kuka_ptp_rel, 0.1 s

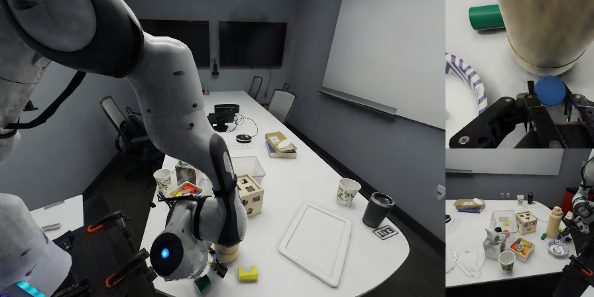R joints -29 43 -3 -133 121 149 17, 389 -194 38, 49 18 -86, 22 -97 -8, 29. Camera 158 -478 657, 61 64 -46, 72 -69 0

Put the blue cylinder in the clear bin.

PTP_REL {A1 -0.03, A2 -1.33, A3 0.12, A4 -0.82, A5 -0.65, A6 0.38, A7 0.76}
GRIP(0.3)
